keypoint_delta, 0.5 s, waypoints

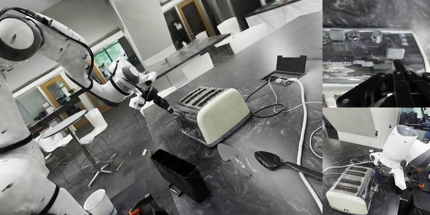R -131 325 916, 29 95 12, -42 1 91, 0. Camera 505, -17 30 94, 87 49 0

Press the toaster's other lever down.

R499562506498501505502500497
